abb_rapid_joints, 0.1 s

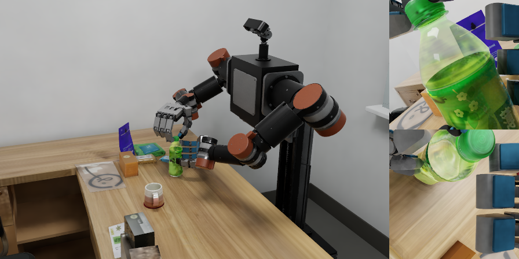R joints 147 -73 4 102 -21 -36 -103, 400 -85 192, 0 0 -100, -96 -27 0, 9, tips -98 -69 134, -94 -103 130, -56 -98 107, -31 -113 103. L joints -135 -103 -17 50 -96 -43 -14, 389 -87 96, 95 -30 -1, -30 -95 0, 37, tips -102 59 139, -109 131 141, -72 131 133, -33 120 109. Camera 936 1681 914, -32 -88 -34, -94 34 0
T_ROB_R: MoveAbsJ [147.0,-73.5,4.0,102.1,-21.1,-36.0,-103.4], vmax, fine, tool0;
T_ROB_R: g_MoveTo 9.3;
T_ROB_R: Set_thumb [-98.1,-68.7,133.8];
T_ROB_R: Set_index [-93.5,-102.9,130.4];
T_ROB_R: Set_middle [-55.6,-97.6,106.8];
T_ROB_R: Set_ring [-30.8,-113.1,103.1];
T_ROB_L: MoveAbsJ [-135.2,-102.7,-16.7,49.7,-96.1,-43.1,-14.0], vmax, fine, tool0;
T_ROB_L: g_MoveTo 37.1;
T_ROB_L: Set_thumb [-101.9,59.5,139.0];
T_ROB_L: Set_index [-108.8,130.7,141.1];
T_ROB_L: Set_middle [-72.5,130.8,133.5];
T_ROB_L: Set_ring [-32.7,120.3,109.1];

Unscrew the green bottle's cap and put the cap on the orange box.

T_ROB_R: MoveAbsJ [149.7,-70.4,4.7,96.9,-18.3,-19.6,-103.2], vmax, fine, tool0;
T_ROB_R: g_MoveTo 8.1;
T_ROB_R: Set_thumb [-98.4,-68.5,133.9];
T_ROB_R: Set_index [-93.7,-103.2,130.6];
T_ROB_R: Set_ring [-30.9,-113.2,103.2];
T_ROB_L: g_MoveTo 33.0;
T_ROB_L: Set_index [-109.2,131.4,141.3];
T_ROB_L: Set_middle [-72.7,131.2,133.7];
T_ROB_L: Set_ring [-32.7,120.4,109.2];
